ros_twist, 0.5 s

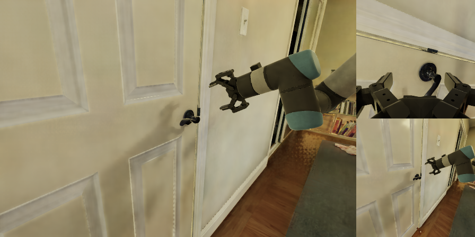R 733 -14 230, 90 -10 -42, -43 -24 -87, 85. Camera 418 568 353, 62 -72 -31, -75 -66 1

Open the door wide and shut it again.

twist: {linear: {x: -0.008, y: 0.058, z: -0.058}, angular: {x: 0.24, y: -0.44, z: -0.01}}
gripper: {position: 0.085}
